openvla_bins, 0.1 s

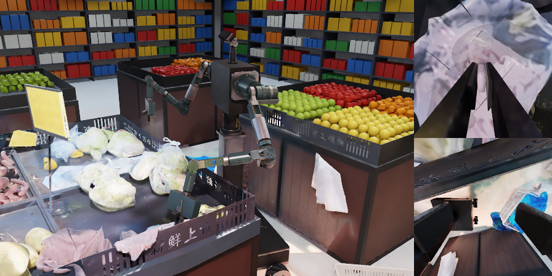R -391 -116 2536, -2 93 36, -31 -35 88, 80. L -129 395 1578, -25 97 5, -76 -23 61, 9. Base. Camera 950, 0 -94 -34

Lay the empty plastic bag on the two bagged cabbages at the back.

128 128 128 128 128 128 255 127 115 126 128 128 127 0 128 128 128
